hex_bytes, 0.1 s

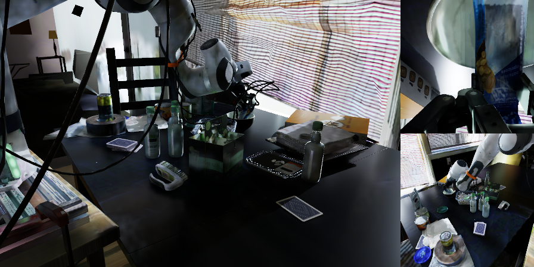R 192 301 1182, 48 75 46, -69 0 72, 36. Camera 391, 0 33 94, 100 0 0

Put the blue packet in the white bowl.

7FA7FE800800800800FFE
